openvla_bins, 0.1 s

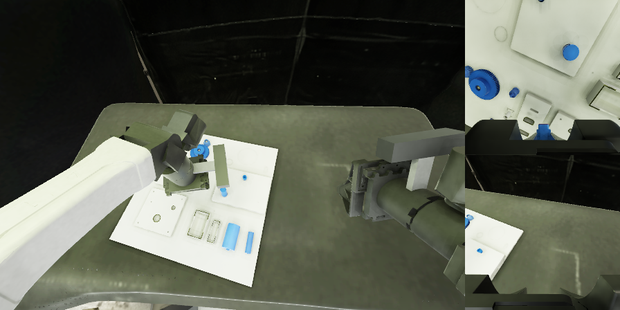R 243 69 390, -7 -34 94, 99 -15 2, 48. L -147 79 518, 5 35 94, 13 93 -35, 17. Camera 543, -5 -51 -86

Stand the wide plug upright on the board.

128 128 128 128 128 128 172 125 131 128 124 122 139 0
